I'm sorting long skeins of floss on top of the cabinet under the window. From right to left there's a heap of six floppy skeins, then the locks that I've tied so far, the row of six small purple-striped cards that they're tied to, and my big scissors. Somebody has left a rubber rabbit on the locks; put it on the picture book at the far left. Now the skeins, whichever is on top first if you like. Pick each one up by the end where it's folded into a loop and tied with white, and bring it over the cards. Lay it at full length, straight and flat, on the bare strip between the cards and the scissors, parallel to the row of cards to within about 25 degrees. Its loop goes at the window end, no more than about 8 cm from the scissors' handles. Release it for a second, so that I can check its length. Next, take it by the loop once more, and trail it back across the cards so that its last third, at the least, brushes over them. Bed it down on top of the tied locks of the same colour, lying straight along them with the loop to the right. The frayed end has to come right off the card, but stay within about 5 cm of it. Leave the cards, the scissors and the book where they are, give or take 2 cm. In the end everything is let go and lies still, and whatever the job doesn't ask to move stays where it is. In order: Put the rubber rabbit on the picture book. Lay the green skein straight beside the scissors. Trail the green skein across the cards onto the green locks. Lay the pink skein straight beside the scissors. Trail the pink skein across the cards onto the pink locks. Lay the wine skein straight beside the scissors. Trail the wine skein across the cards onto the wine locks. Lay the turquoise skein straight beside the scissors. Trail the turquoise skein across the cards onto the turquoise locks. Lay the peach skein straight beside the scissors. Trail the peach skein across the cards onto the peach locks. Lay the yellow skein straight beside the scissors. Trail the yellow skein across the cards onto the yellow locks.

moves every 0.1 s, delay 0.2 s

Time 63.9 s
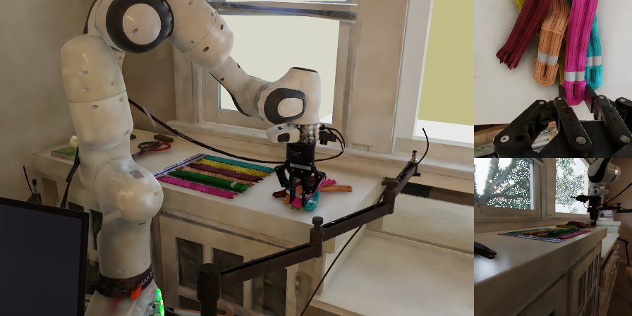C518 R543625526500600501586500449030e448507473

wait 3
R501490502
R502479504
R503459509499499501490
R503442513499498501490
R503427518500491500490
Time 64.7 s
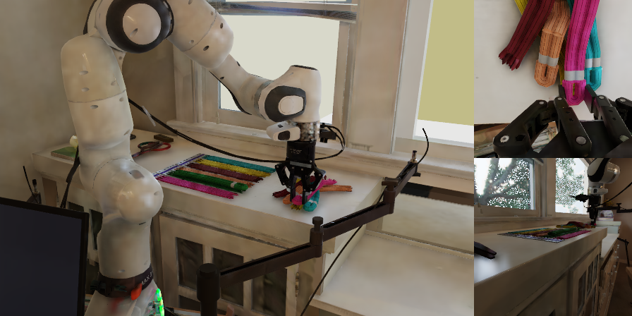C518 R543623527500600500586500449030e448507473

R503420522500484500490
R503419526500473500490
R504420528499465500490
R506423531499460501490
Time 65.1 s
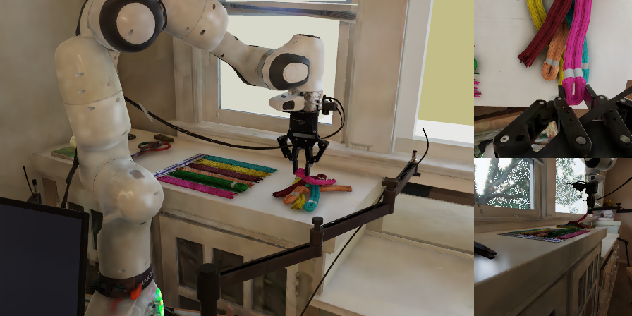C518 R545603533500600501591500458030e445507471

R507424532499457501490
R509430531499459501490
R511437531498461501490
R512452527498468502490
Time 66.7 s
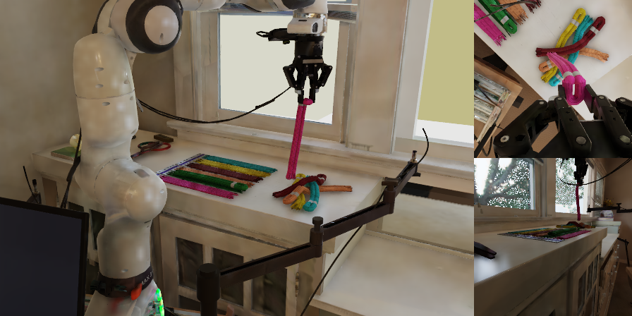C518 R548561550500600499594500533030e453509479

hold
hold
hold
hold
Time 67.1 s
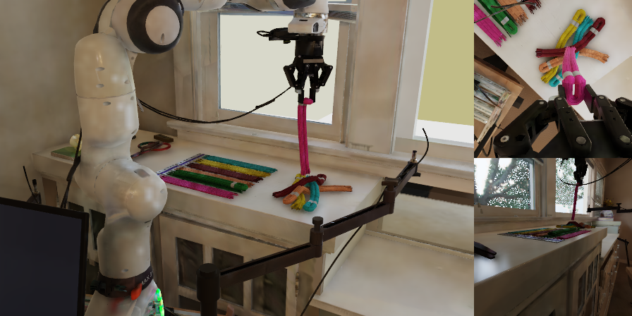C518 R548561550499600500594501533030e453509479

hold
hold
hold
hold
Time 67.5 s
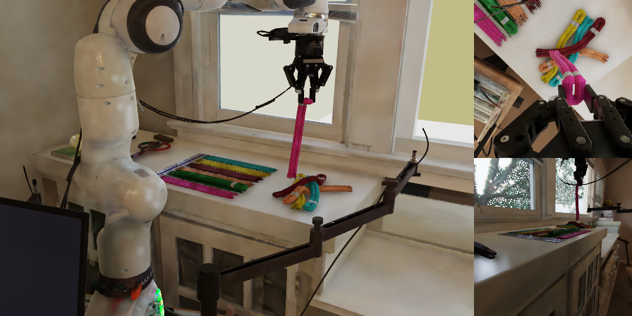C518 R548561550499600500594501533030e453509479

hold
hold
hold
hold
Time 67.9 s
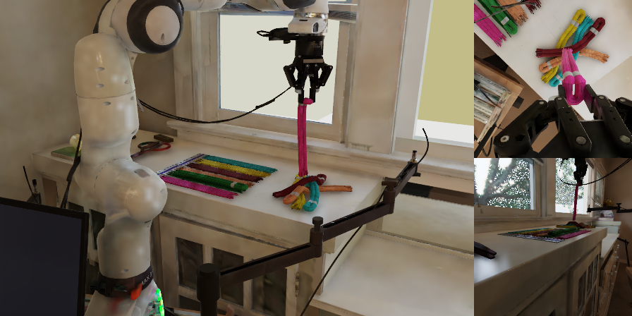C518 R548561550499600500594501533030e453509479

hold
hold
hold
hold
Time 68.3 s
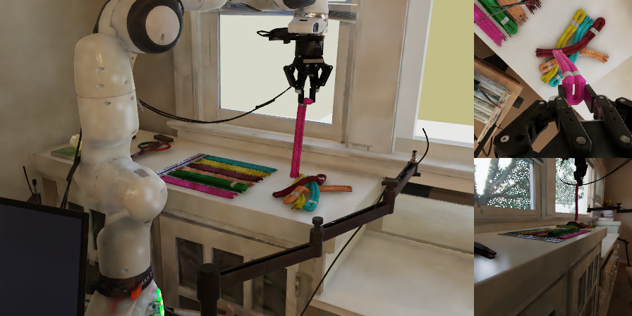C518 R548561550499600500594501533030e453509479

hold
hold
hold
hold
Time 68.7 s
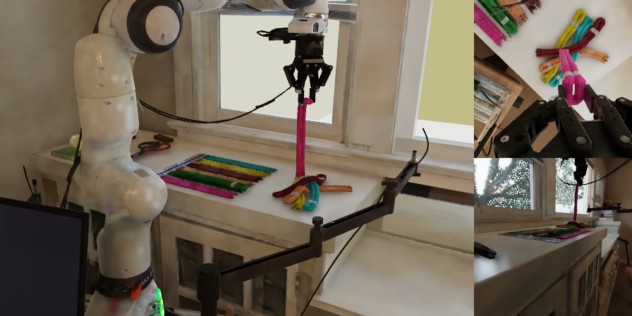C518 R548561550499600500594501533030e453509479

hold
hold
R488501506500495499490
R477501512500489499490
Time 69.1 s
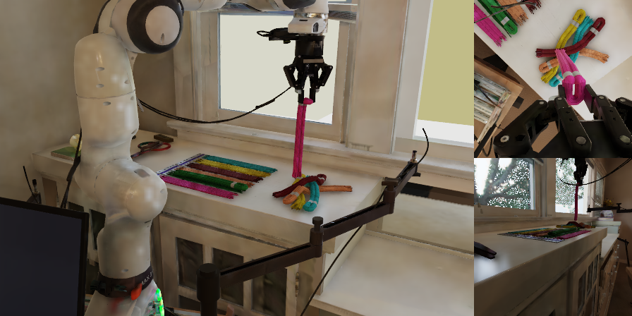C518 R548561550499600500594501533030e453509479

R457501524501479499490
R443501533501472499490
R431502539501466499490
R425502542501463499490
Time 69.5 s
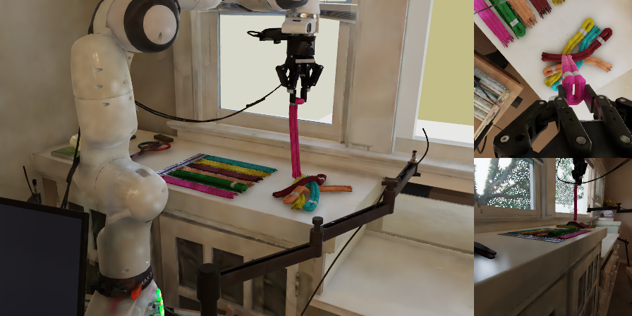C518 R541562554499600499590502544030e450508478

R424503543501462498490
R425504543502461498490
R426504544502461498490
R428505545502460499490
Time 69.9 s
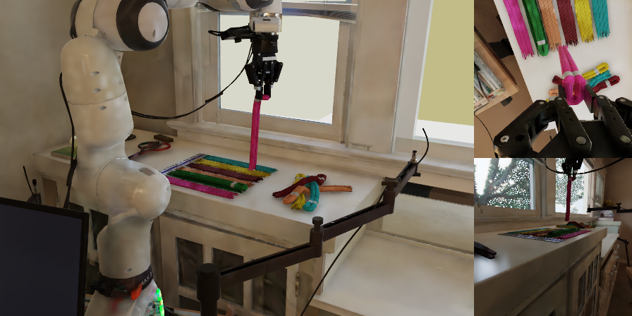C518 R514562569498600498563503577030e444507475

R429504546503460499490
R430504548503460499490
R430504548503461499490
R430504548503461499490
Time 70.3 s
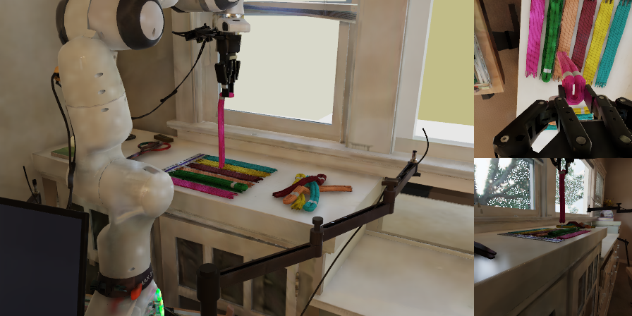C518 R492563580499600498532503595030e440507474

R428504547502460499490
R426505546502459500490
R423504539502457500490
R421502534502457501490
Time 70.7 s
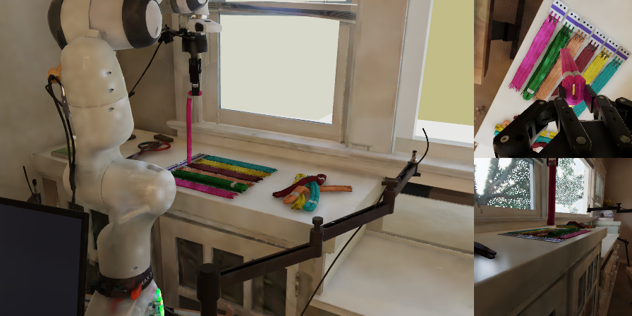C518 R467564590500600498492502600030e438507475

R420501520502457501490
R419501509502458501490
R421504499502458501490
R422507491503458500490
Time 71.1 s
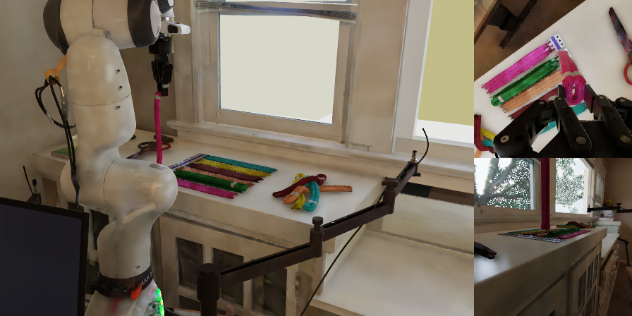C518 R441565595500600498450502587030e436507477

R447522503503467500490
R472535518503475500490
R500543533503485500490
R518547543502492500490
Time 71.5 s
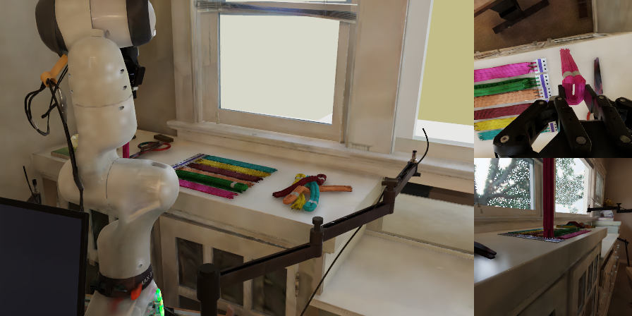C518 R418568593500600498421502561030e434507476

R528550553502496500490
R533552558
R535554562
R535554564
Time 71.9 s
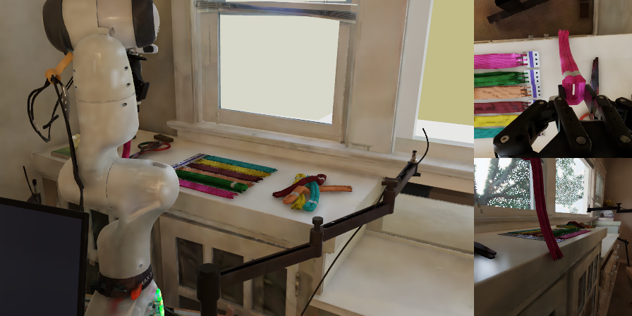C518 R420581601500600499416500554030e436508483

R534553566
R533552567
R533552568
R533553569
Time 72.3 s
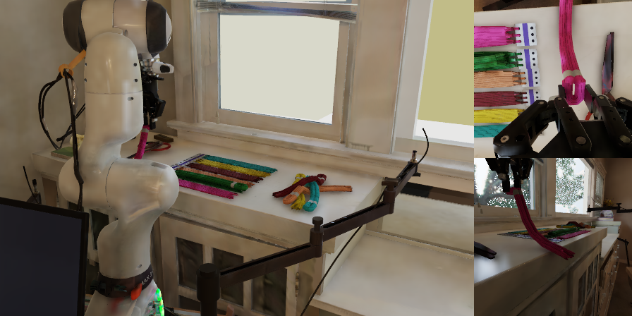C518 R430598615500600498416501554030e440512497

R534553569
R534553569
R530546564
R527540558
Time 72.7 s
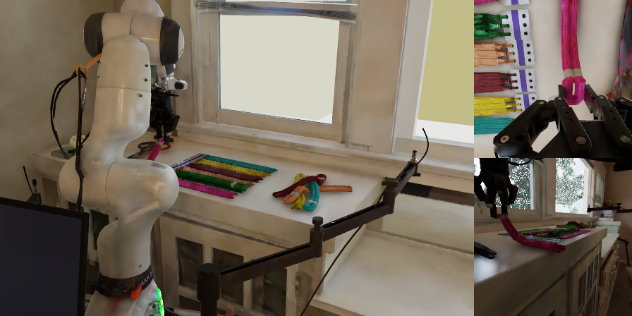C518 R439613629500600498416501554030e444519512

R521529549
R518521541
R513512531
R510506523
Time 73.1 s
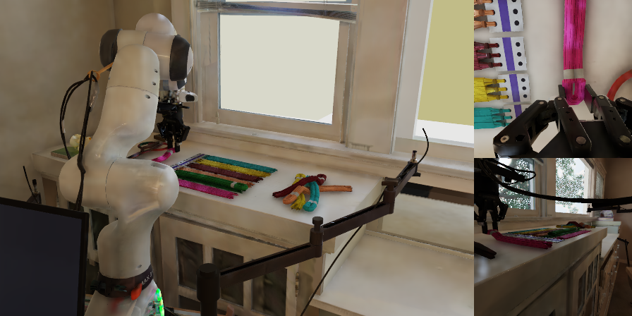C518 R446626641499600498416500554030e448529525

R508503517502499498514
R507502514501499498512
R505503510501499499512
R503503507500499500506
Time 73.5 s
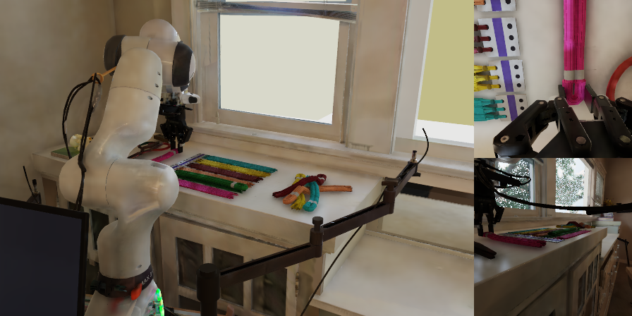C518 R447626646500600500416500554036e449533528

R501503503
hold
R500499498
R500498497
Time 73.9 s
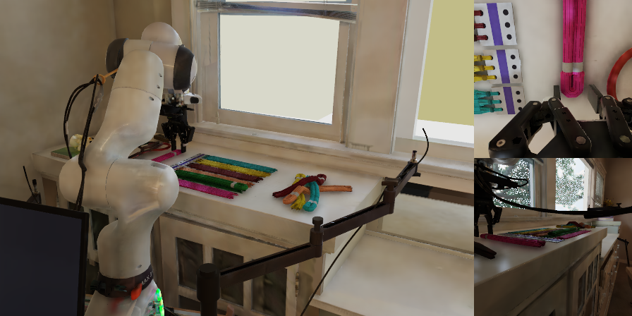C518 R448627648500600500415499553042e449534530

R499498496
R499498496
R499499497
R499499497
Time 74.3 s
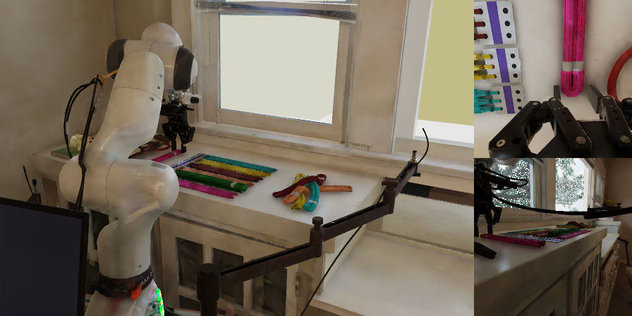C518 R448627648500600500415500553042e449535530

R500499498
R500499498
R500499498
R500499498
R500499498
R500499498
R500499498
R500499498
R500500498
R500500498
R500501498
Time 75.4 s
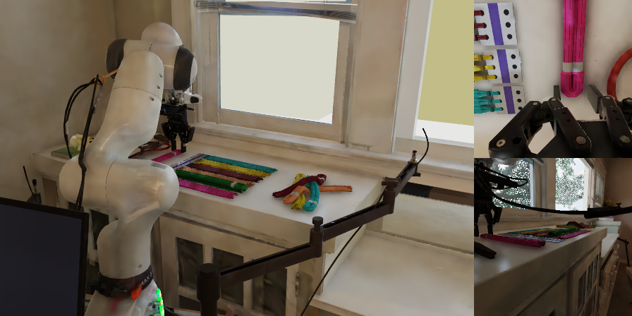C518 R448627648500600500415500553042e449534530

hold
hold
hold
hold
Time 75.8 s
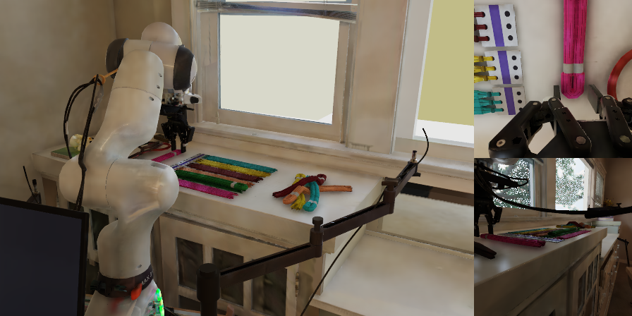C518 R448627647500600499415500553042e449534530

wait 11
R498501499
R496501497
R495502495
R494502494
R493502493
